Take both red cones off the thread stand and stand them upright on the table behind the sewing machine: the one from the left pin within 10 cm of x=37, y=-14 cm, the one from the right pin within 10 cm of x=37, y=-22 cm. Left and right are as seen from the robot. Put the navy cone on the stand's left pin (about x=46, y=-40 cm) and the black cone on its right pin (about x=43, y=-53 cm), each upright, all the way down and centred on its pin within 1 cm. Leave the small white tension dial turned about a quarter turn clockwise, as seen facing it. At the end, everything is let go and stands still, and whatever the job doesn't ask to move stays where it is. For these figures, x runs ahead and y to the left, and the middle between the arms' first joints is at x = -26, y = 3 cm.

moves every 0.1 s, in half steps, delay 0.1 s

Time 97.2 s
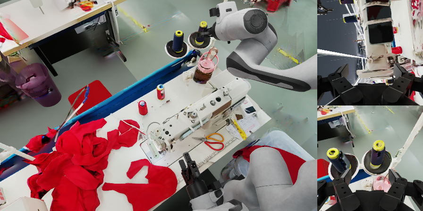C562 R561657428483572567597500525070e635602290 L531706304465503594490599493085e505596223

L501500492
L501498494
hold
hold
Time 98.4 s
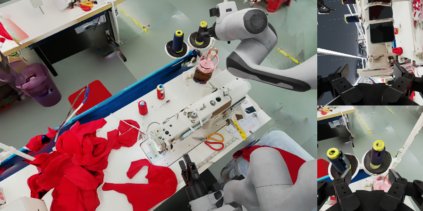C562 R561657428483572567597500525070e635602290 L530706303466502594491599494085e505596222

hold
hold
hold
hold
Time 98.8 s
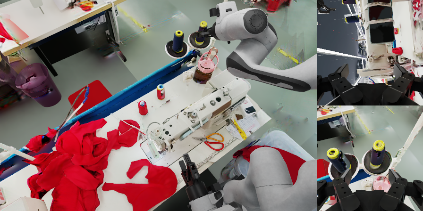C562 R561657428483572567597500525070e635602290 L530706303466502594491599494085e505596222

hold
hold
hold
hold
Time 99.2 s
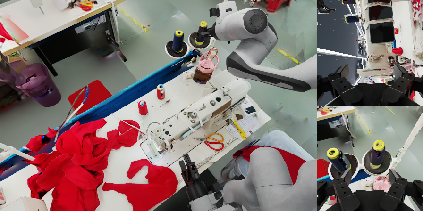C562 R561657428483572567597500525070e635602290 L530706303466502594491599494085e505596222

done
